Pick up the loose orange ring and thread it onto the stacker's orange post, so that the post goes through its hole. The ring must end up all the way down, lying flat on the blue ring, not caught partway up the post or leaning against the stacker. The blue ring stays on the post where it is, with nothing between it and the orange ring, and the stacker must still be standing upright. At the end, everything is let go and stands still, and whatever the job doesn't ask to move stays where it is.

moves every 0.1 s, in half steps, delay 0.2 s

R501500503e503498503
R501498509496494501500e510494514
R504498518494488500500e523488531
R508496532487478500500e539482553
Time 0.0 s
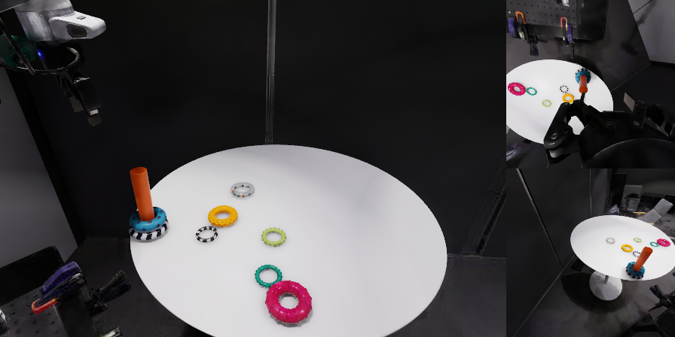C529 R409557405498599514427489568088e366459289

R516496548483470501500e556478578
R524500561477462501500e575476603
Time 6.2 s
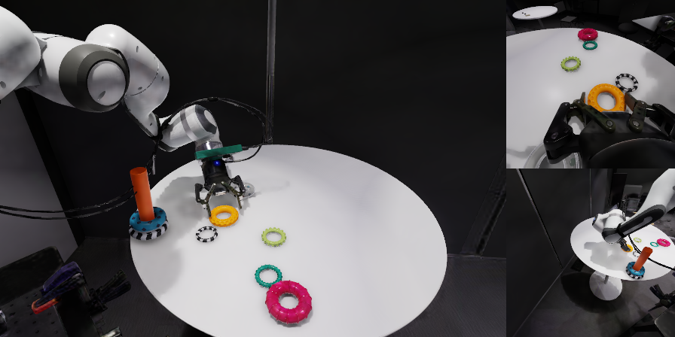C529 R482634416528562427406501466088e424523377

R489518488
R492516493
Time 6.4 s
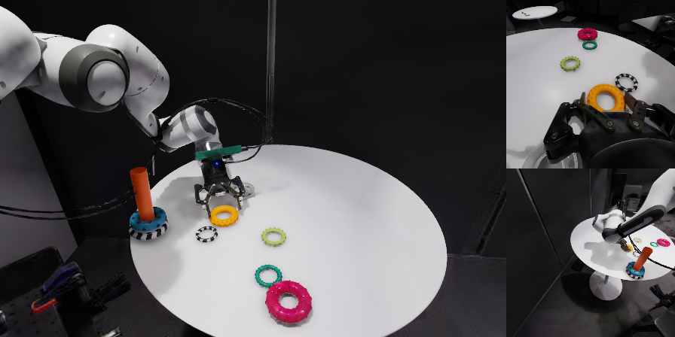C529 R482635415528562426406501466088e424523377

R494512498
R497508501
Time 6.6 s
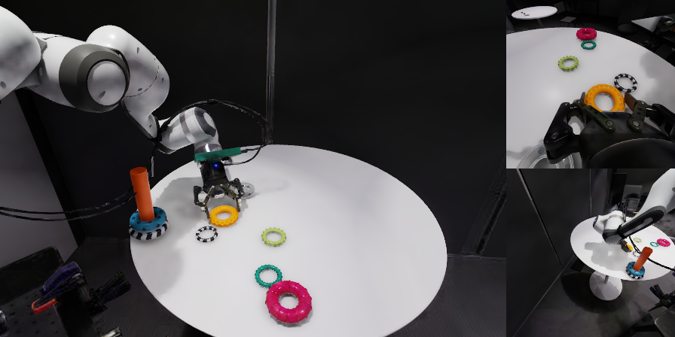C529 R481636414527562426406500466088e424523377

R499506502
R499504502
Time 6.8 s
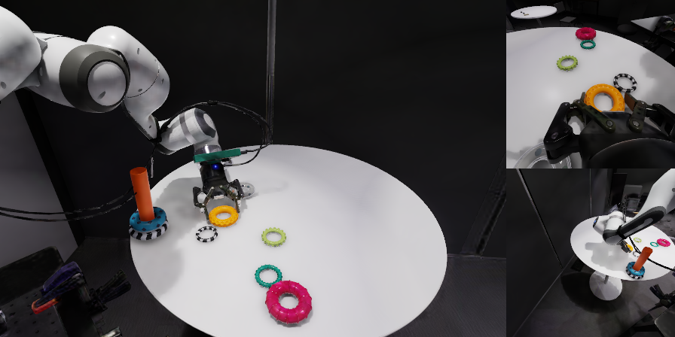C529 R481636414527561426406500466088e424524376

R501502503
R501502504
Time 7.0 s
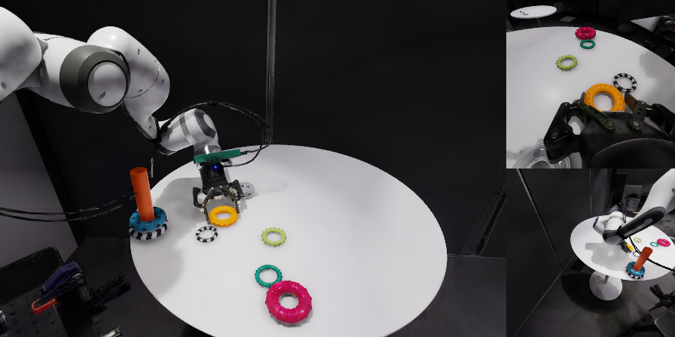C529 R481637414527561426406500466088e424524376

R501502504
R501502504
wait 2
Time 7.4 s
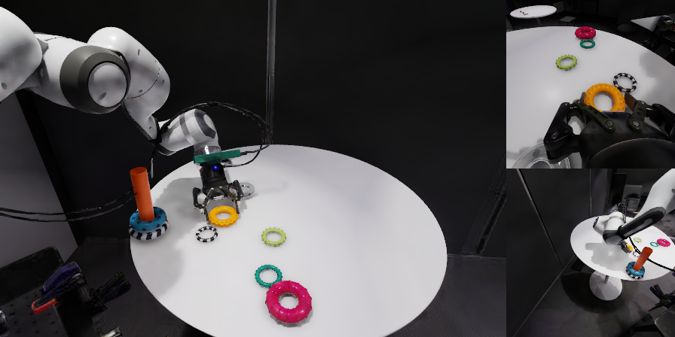C529 R481637414527562426406500466088e424524376

hold
hold
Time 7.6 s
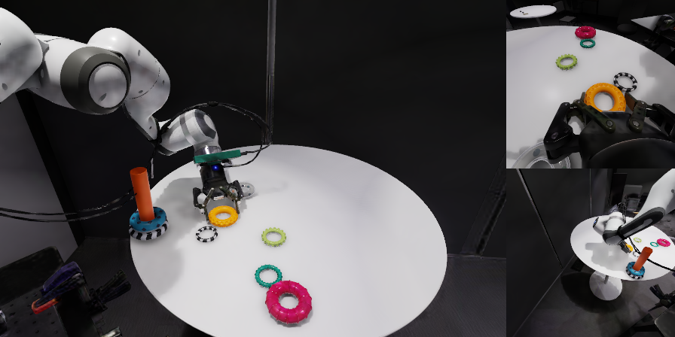C529 R481637414527562426406500466088e424524377

hold
hold
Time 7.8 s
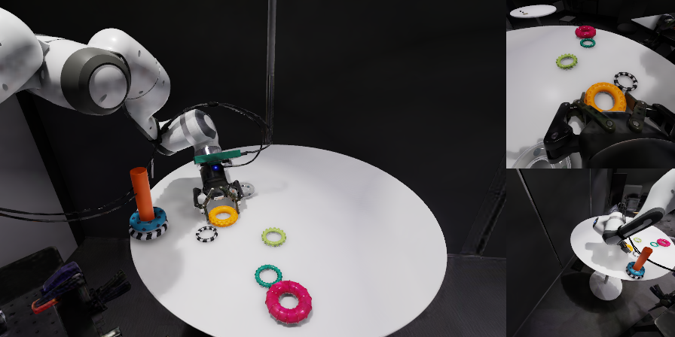C529 R481638414527562426406500466088e424525377

R499496497
R499496497498500499478
R499496497498500499478
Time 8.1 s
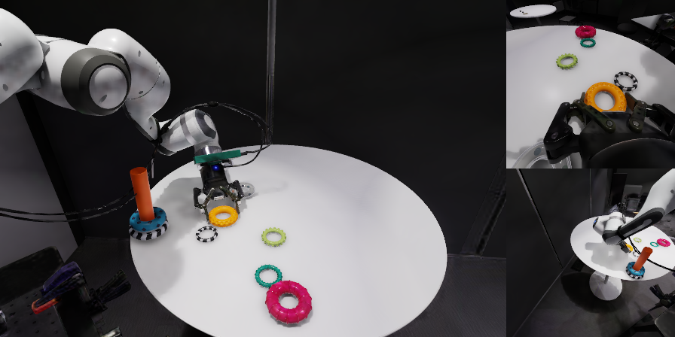C529 R481638414527562426406500466088e424525377

R499496497498500499482
R499498497498500499484
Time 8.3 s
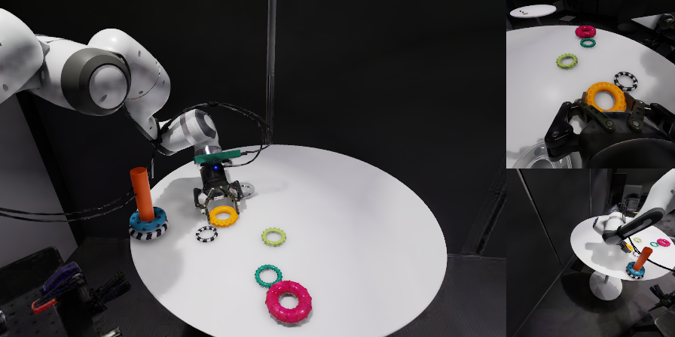C529 R481638415527562426406500466083e424525377

R499498497498500499484
R499498497498500499484
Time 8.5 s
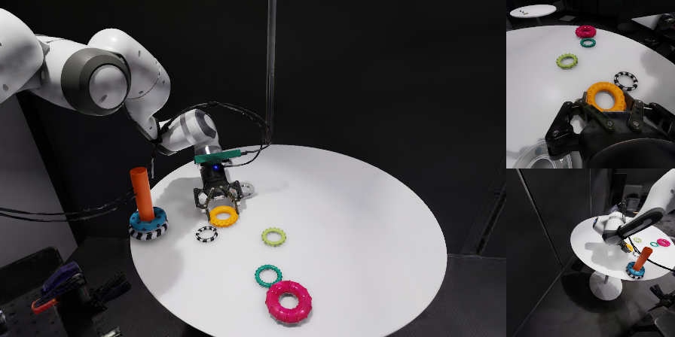C529 R481637415527562426406500466082e424525377

hold
hold
hold
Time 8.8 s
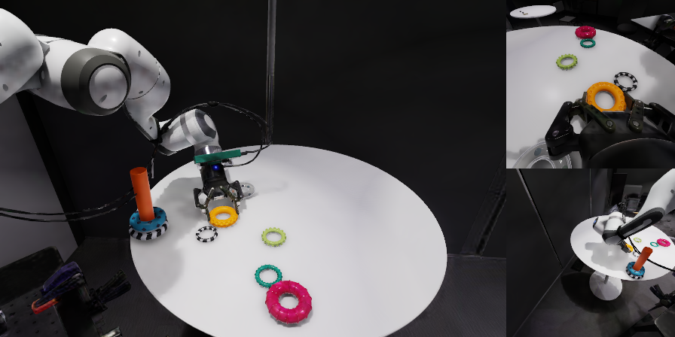C529 R481637414526562426406500466082e424525377

hold
hold
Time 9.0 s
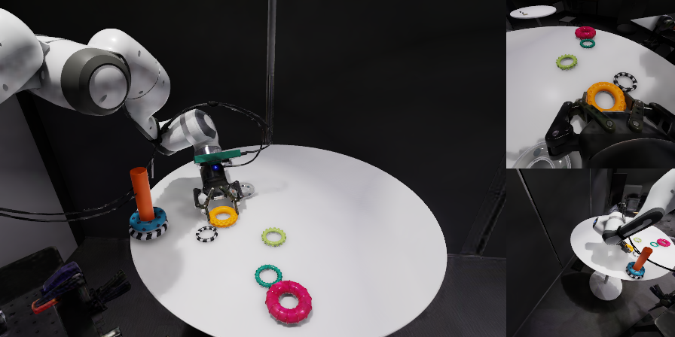C529 R481637414526561426406500466082e424525377

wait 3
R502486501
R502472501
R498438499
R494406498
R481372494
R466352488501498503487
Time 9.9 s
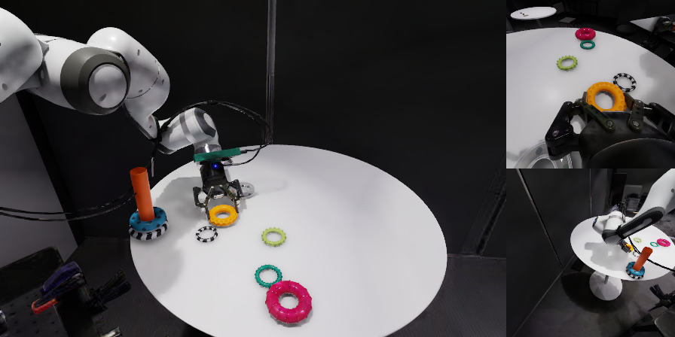C529 R481635415527561425406500467081e424523377

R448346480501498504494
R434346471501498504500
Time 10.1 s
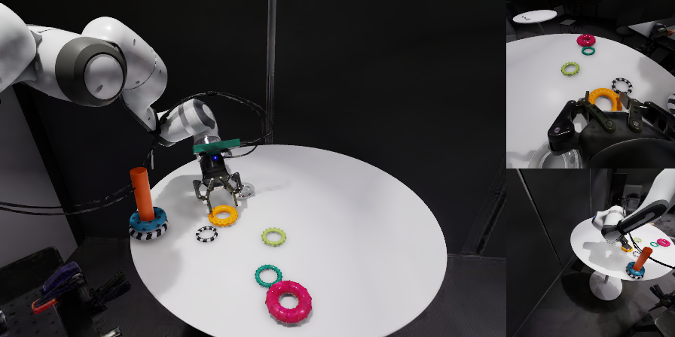C529 R481627416527561425406502467068e423519376

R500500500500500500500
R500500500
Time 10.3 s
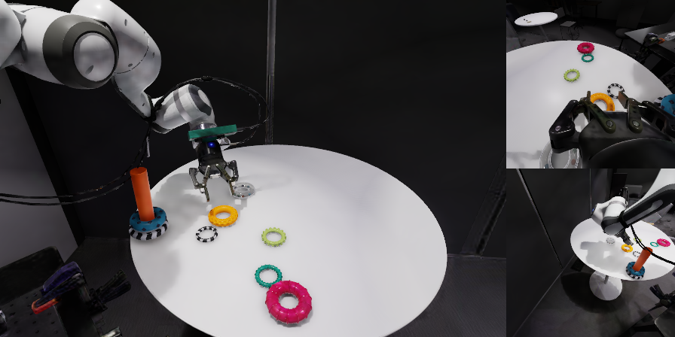C529 R478616416527561425406502467067e422511374

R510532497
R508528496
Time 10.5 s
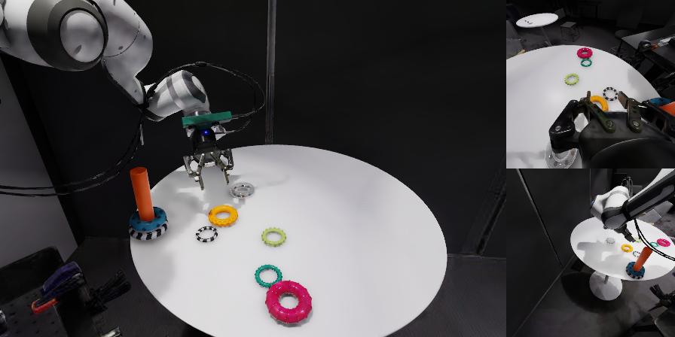C529 R476610417528561426406502467067e420506373

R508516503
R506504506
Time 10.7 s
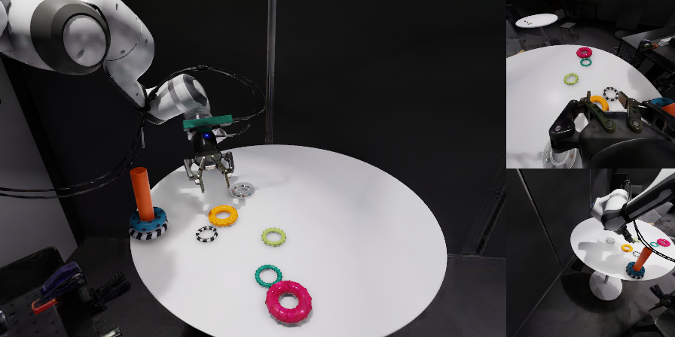C529 R477613416527560425406502467067e421508374

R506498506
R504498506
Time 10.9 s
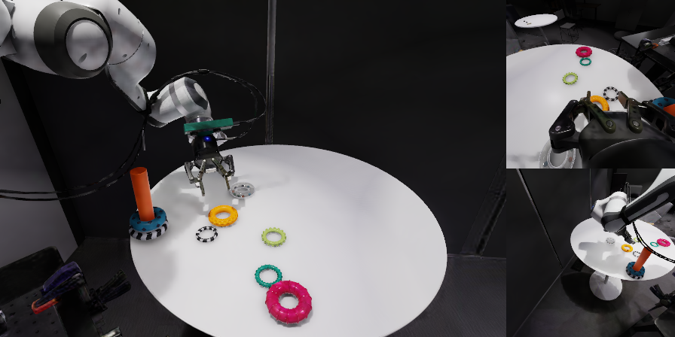C529 R477614416527560425406501467067e421509374

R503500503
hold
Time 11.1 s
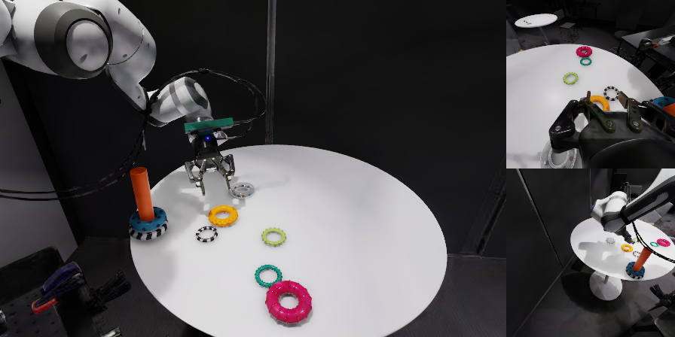C529 R477614416527560425406502467067e421509374

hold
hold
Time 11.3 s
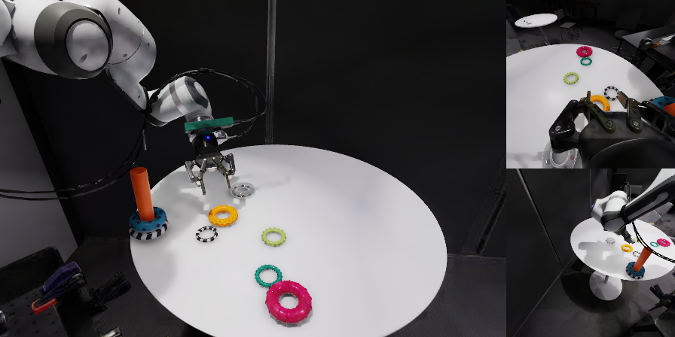C529 R477614416527560425406502467067e421509374

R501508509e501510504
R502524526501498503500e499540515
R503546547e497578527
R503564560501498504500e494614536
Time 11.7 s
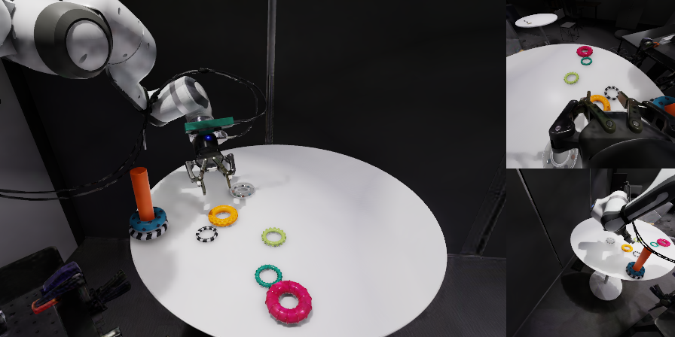C529 R477614417527561425406502467067e421510374

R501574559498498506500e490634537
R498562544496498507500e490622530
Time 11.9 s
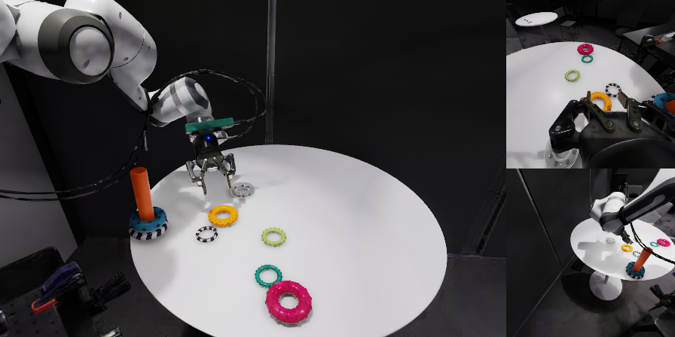C529 R478616420528562426406503467067e421513376

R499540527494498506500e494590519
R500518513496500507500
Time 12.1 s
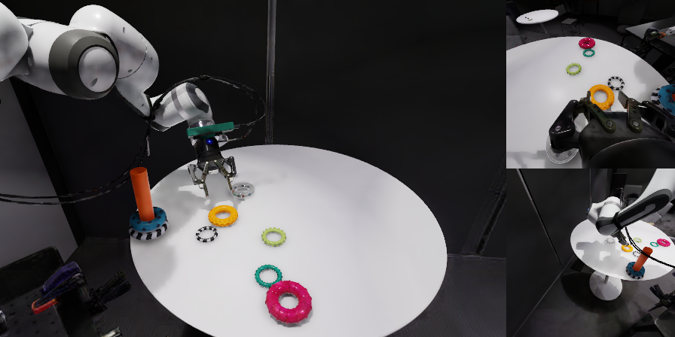C529 R477621424529562427406503466067e420520378

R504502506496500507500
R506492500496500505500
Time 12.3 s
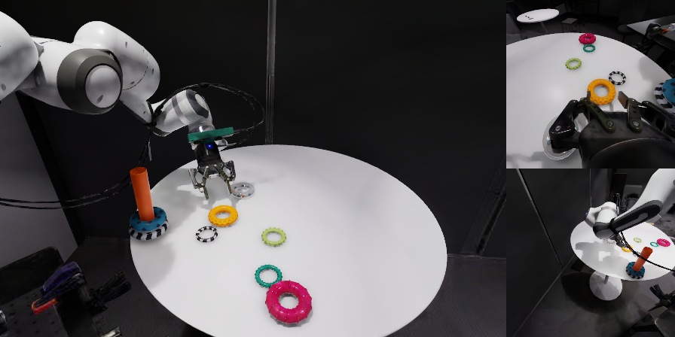C529 R477625426529562427406503466067e419526379

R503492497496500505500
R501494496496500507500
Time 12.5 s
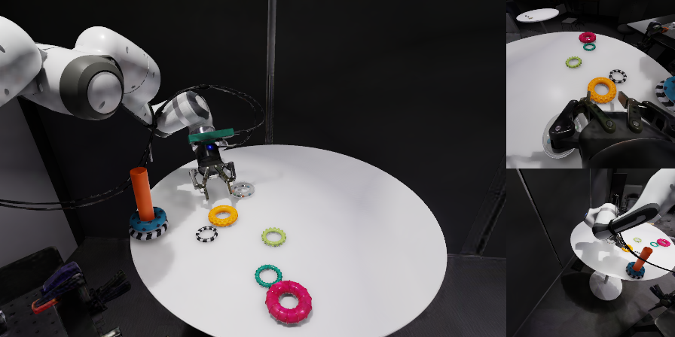C529 R477626427529562427406503466067e419528380

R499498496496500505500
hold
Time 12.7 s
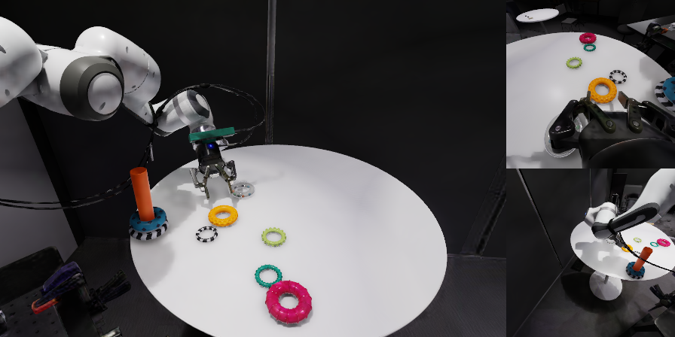C529 R477625427528562427406502466067e419528380

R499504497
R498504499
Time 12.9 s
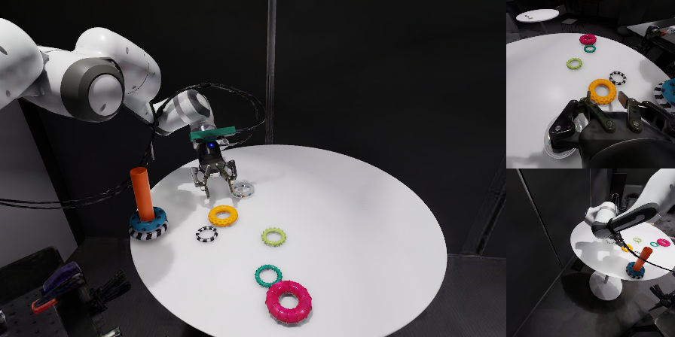C529 R478625427528561426406501465067e419529380

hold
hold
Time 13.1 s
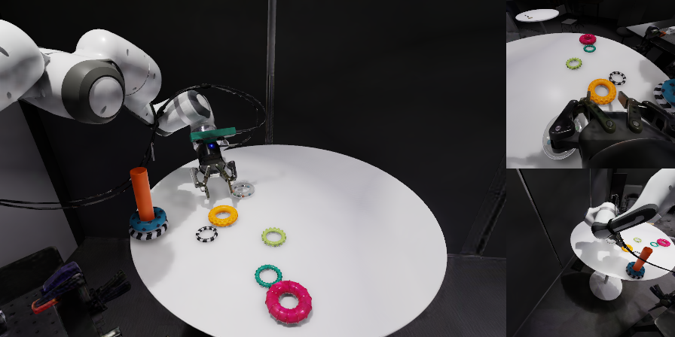C529 R477625427527561426406500466067e419530380

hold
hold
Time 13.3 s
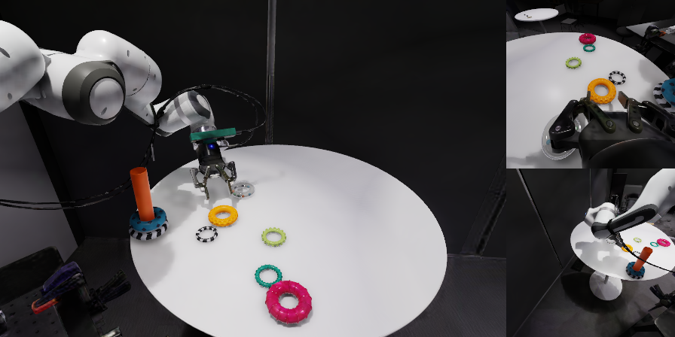C529 R477625427527561426406500466067e419530380

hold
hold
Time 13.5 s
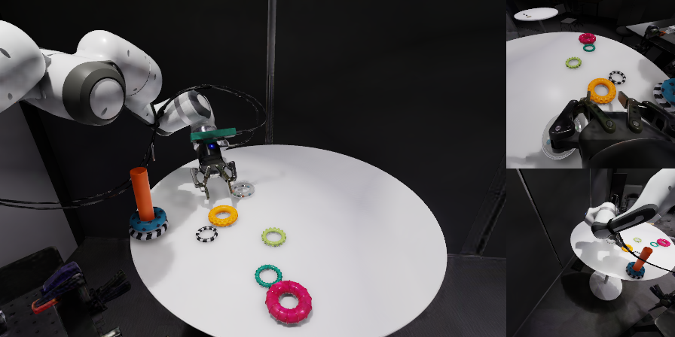C529 R477625427527561426406500466067e420530380

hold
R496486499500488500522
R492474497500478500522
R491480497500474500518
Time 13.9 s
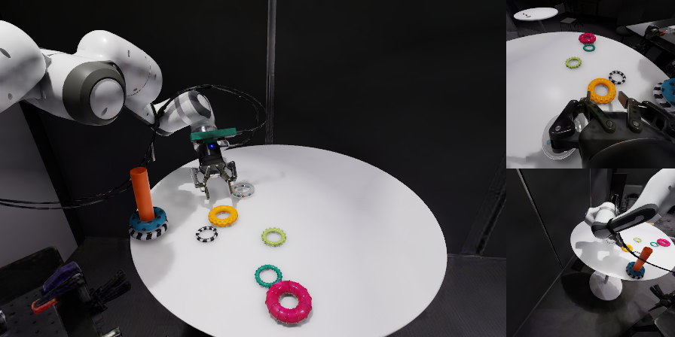C529 R477625427527561426406500466068e420530380

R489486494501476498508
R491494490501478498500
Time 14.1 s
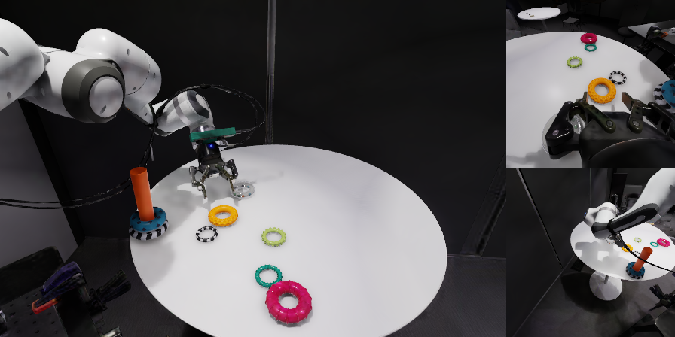C529 R477625427529561427407499462084e419528380

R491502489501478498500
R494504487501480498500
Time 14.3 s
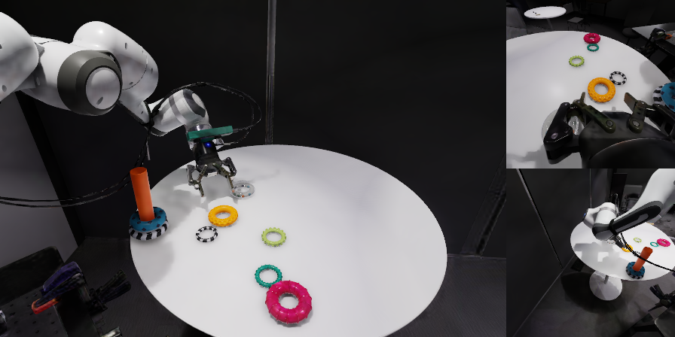C529 R476624428533562428409499458088e419525379

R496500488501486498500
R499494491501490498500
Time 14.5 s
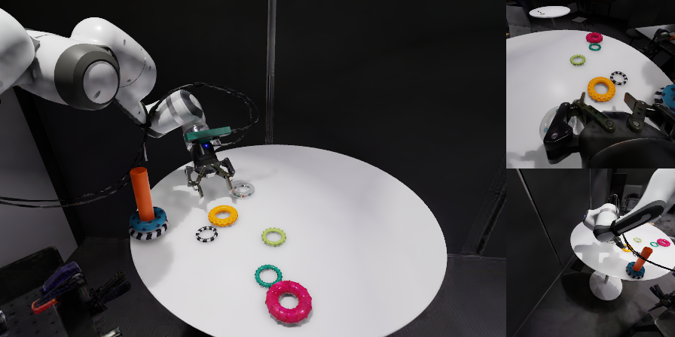C529 R476625428536561430411499454088e419522379

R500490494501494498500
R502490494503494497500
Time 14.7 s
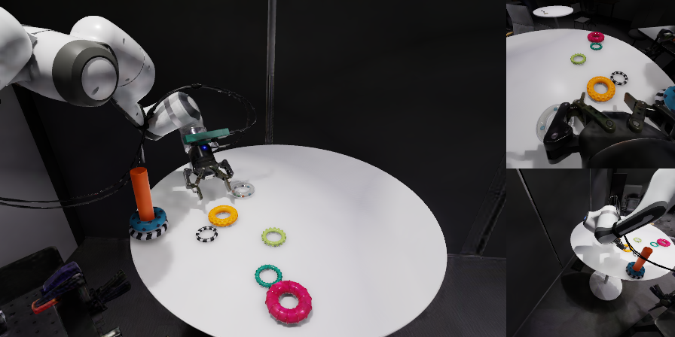C529 R475626427537561430412498452088e418521379

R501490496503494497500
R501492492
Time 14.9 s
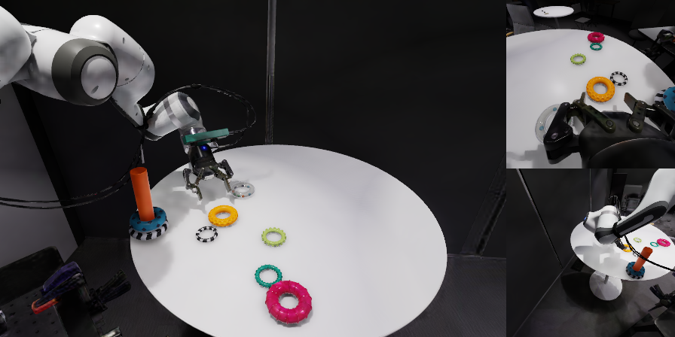C529 R475626427538561430413498451088e418521379

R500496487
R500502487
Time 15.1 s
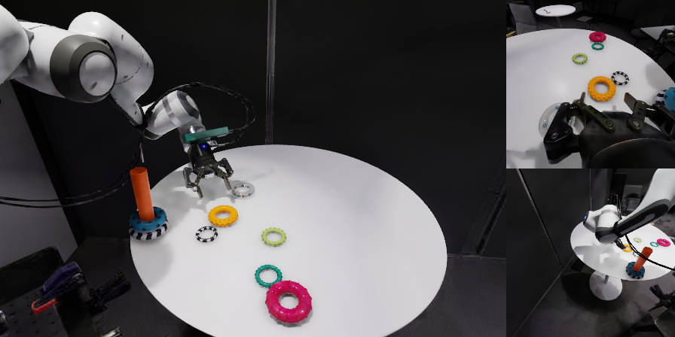C529 R475625428539562432414499450088e418519379

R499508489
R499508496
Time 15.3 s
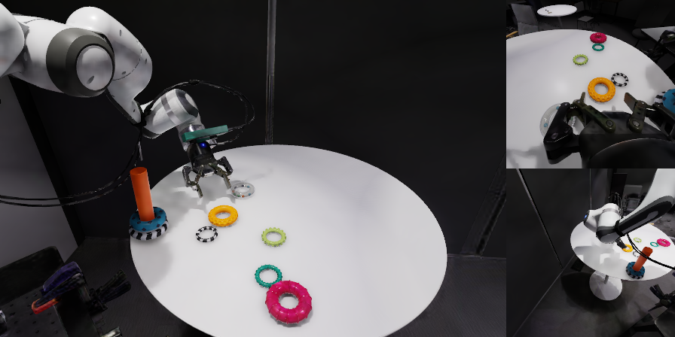C529 R475624427540562432414499449088e418517378

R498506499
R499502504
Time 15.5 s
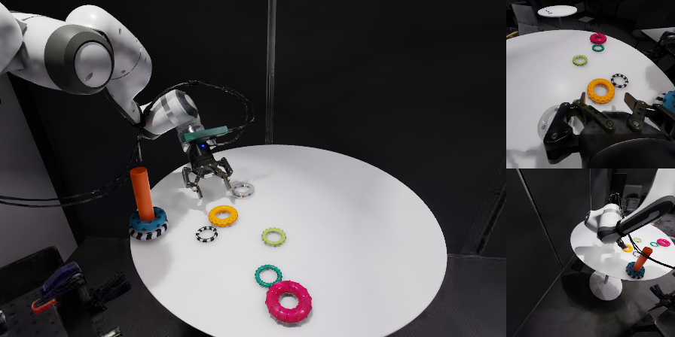C529 R475624426540562432414499449088e418516378

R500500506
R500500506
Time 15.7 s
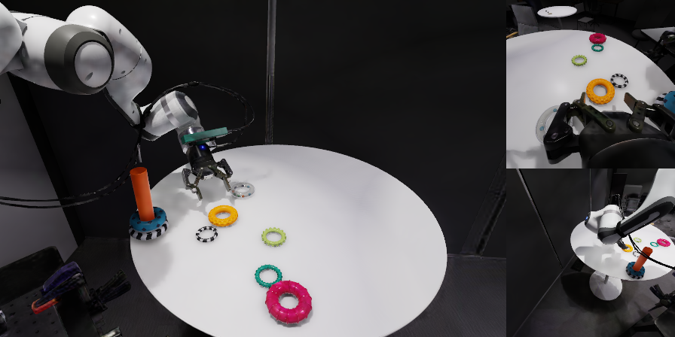C529 R475625426540561432414500449088e418516378

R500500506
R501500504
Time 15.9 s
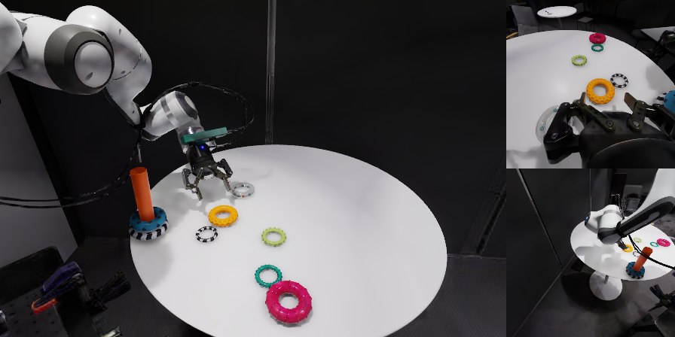C529 R475625426540561432414500449088e418516378

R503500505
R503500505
